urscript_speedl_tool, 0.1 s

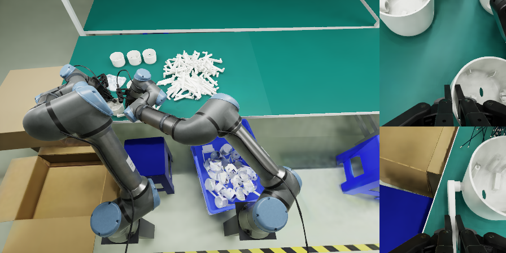R -374 1014 677, -48 87 -16, -35 -2 94, 7. L -456 992 754, 43 89 12, 36 -5 -93, 7. Camera 1043, 0 87 50, 100 0 0

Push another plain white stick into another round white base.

speedl(in_tool([-0.004, 0.029, 0.003, 0.00, 0.00, 0.00]), a=5) # right
rq_move(254) # right
speedl(in_tool([-0.006, -0.002, 0.002, -0.02, 0.02, -0.01]), a=5) # left
rq_move(255) # left
